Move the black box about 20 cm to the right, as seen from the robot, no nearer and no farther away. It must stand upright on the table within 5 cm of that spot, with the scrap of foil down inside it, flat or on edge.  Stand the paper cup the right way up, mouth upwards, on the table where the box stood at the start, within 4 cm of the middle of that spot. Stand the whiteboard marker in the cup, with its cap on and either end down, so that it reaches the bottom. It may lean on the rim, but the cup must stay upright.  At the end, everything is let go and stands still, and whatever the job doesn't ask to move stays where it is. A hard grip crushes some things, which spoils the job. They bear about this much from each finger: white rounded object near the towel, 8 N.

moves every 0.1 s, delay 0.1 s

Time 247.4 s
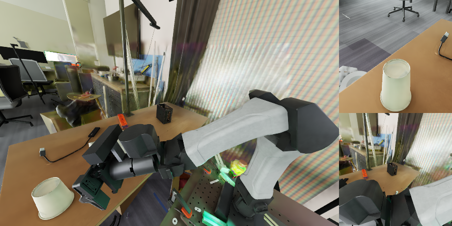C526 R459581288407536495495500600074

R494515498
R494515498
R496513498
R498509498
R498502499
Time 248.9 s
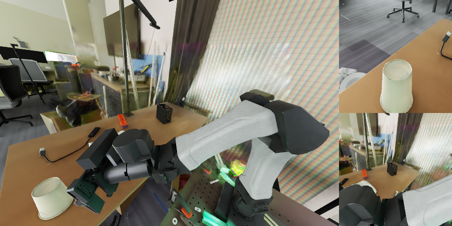C526 R454584287406534495495501600074

R467496502500500511500
R466496502500500510500
R464493503500500510500
R459490503500500511500
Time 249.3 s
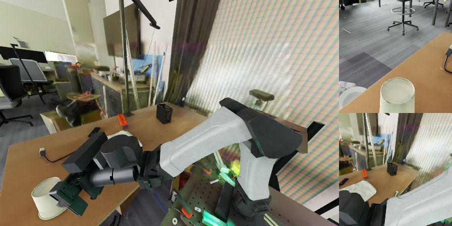C526 R443585287403525495495501600074

R461497503500500510500
R467505502500500508500
R471509502500500506500
R482507502500500503500
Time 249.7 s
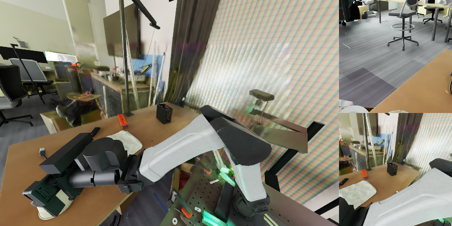C526 R429586286401515495495500600074

R489508503
R494507503
R494509503
R495512503
